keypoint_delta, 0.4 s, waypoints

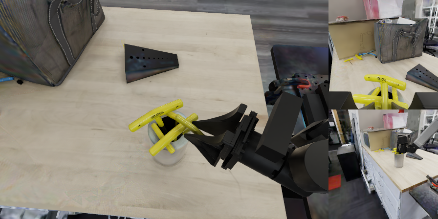R 60 366 140, -84 9 53, 54 8 84, 29. Camera 574, 1 89 46, 100 -1 0

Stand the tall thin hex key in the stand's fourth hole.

R500500500515502525484498477
